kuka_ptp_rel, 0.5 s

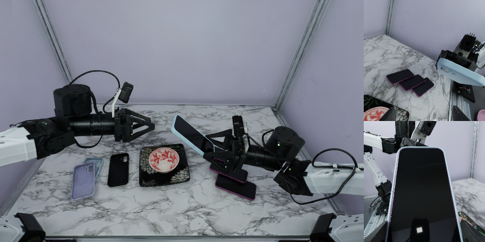R joints 44 70 25 50 -36 10, 187 -82 258, 18 98 8, 98 -17 -12, 75. L joints -38 67 50 4 36 -16, 233 89 302, 26 -95 -18, -87 -32 39, 60. Camera -175 0 652, 77 -1 -64, 0 -100 2

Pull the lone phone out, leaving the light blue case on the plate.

R: PTP_REL {A1 0.00, A2 -0.26, A3 0.36, A4 1.97, A5 -1.37, A6 0.43}
R: GRIP(54.7)
L: PTP_REL {A1 1.34, A2 20.51, A3 2.97, A4 45.41, A5 11.47, A6 -9.30}
L: GRIP(59.5)
